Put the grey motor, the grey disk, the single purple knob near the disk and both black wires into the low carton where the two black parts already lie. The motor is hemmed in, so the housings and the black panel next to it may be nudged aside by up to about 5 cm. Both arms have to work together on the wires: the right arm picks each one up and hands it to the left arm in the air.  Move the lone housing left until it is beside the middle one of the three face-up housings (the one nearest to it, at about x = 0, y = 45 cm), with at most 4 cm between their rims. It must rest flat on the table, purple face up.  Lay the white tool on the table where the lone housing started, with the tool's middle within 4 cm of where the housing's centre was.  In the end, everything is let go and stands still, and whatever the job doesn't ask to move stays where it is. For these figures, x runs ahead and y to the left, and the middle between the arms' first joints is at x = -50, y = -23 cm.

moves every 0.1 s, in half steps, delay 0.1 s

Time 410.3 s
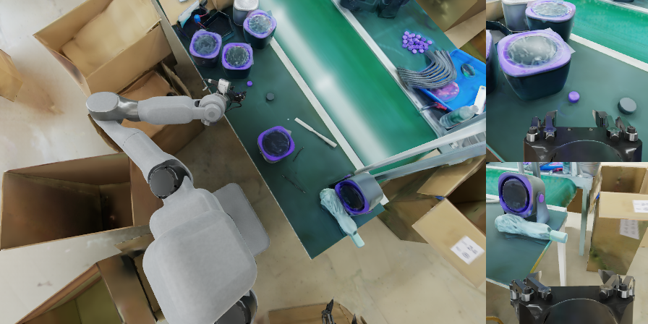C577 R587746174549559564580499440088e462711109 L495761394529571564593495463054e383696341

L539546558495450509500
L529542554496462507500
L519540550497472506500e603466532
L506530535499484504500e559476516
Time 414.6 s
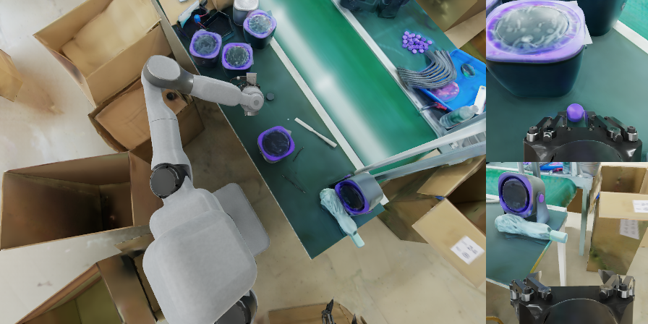C577 R587746174549559564580499440088e462711109 L505781413500575566600500500025e425682362

hold
L497488497
L493476496
L470460491501504499490
L451450485504508498490
L417458475504514498490
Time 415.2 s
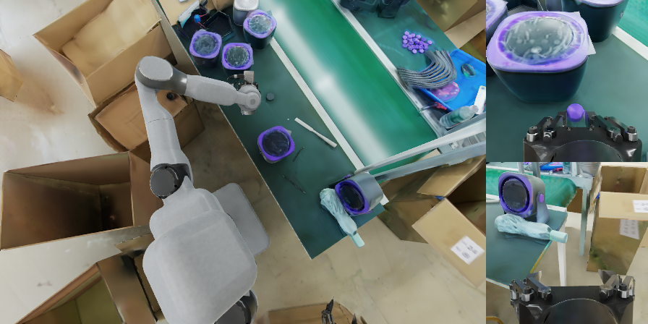C577 R587746174549559564580499440088e462711109 L501775412502574567600500498025e417683360

L401468469504520498490
L380484466506520497490
L378488464507524495490
L374492463504524496490
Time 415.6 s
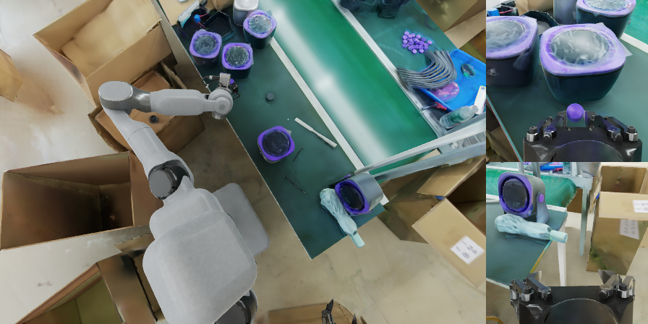C577 R587746174549559564580499440088e462711109 L479769407513571570598501482025e384696341

L370490468506522497490
L367492473508520497490
L364498476507518498490
L369518489503506500490
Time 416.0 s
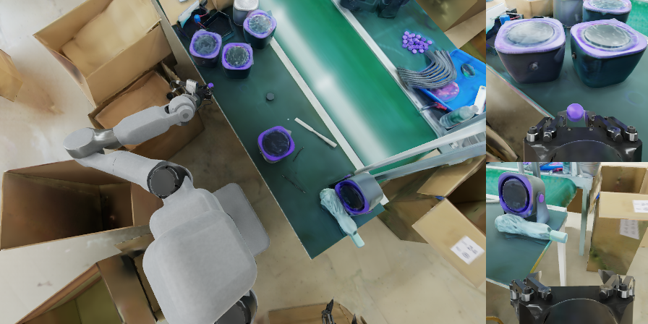C577 R587746174549559564580499440088e462711109 L455767401528566569593499463025e360706304

L371536504501494501490e479448419
L383562518499480501490e491472468
L387584526496470504490
L398590531493468502490
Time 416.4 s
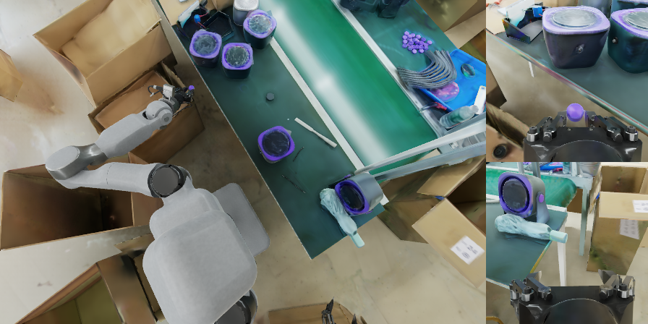C577 R587746174549559564580499440088e462711109 L431775403523565572595499470025e355700287

L401590534493468502490
L401590537494466500490
L403592536494466500490
L401592537494466500490
